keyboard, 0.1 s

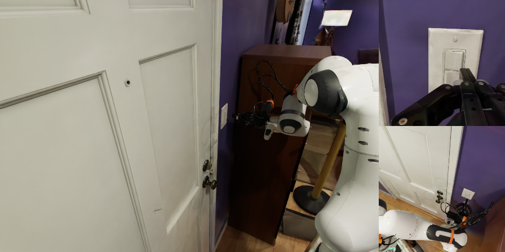R 219 496 945, -89 0 46, 46 -4 88, 1. Camera 609, -2 50 86, 100 4 0

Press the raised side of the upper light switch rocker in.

> a1 w1 x1
